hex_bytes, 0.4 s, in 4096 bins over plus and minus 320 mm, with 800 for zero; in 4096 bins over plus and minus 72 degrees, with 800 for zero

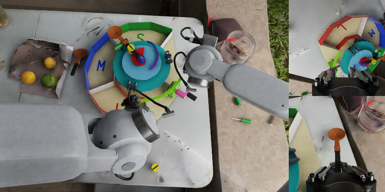R 188 819 418, 12 92 38, 95 0 -30, 14. L -5 647 229, 10 85 51, -57 -37 73, 33. Camera 896, 0 93 37, 100 0 0

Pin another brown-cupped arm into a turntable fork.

8A28006837FF7FC7FEFFF8008008008008008009FD
